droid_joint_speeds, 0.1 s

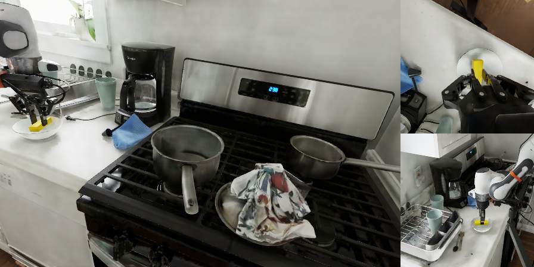R joints 20 7 6 -132 -1 139 -6, 465 228 55, -2 0 -100, -55 84 2, 28. Camera 134 -545 408, 80 38 -46, 47 -87 11

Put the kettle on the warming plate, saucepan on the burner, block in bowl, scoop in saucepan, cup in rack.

[0.00, 0.05, 0.00, -0.01, -0.01, 0.06, 0.01, 1.00]
